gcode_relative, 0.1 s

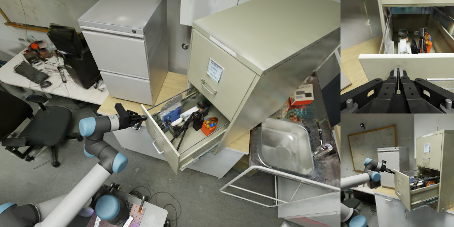R 428 -51 405, 70 -51 -49, -59 -81 0, 1. Camera 20 -354 1150, 53 20 -82, 35 -94 0

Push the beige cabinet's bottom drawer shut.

G91 G1 X4.9 Y-3.6 Z0.0 A0.0 B0.0 C0.0 S0.0
